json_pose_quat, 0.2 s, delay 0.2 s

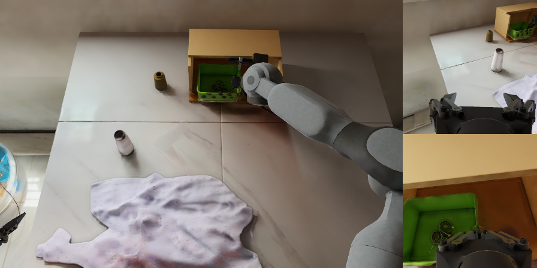R 768 -141 46, 57 9 -82, -3 -99 -13, 2. L 299 444 208, 74 -34 -58, -41 -91 1, 89. Camera 127 -9 936, 45 0 -89, 0 -100 0
{"right": {"position": [0.768, -0.141, 0.046], "rotation": [0.059, -0.952, 0.032, -0.298], "gripper": 0.002}, "left": {"position": [0.299, 0.444, 0.208], "rotation": [0.101, 0.870, -0.184, 0.446], "gripper": 0.089}}

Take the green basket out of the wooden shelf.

{"right": {"position": [0.767, -0.140, 0.059], "rotation": [0.061, -0.951, 0.033, -0.300], "gripper": 0.000}}
